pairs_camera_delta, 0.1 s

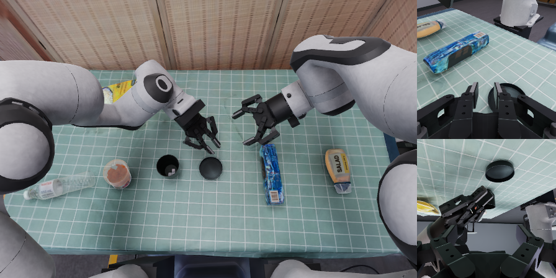R 95 -28 733, -81 45 37, 31 87 -38, 85. L 14 25 812, 63 73 27, -69 68 -25, 24. Camera 850, -2 -39 -92

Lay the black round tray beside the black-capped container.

R: position x=+0 y=+0 z=+0 | L: position x=+1 y=+4 z=-8 rotation rx=-1.8 ry=-0.4 rz=-1.5 grip=+1
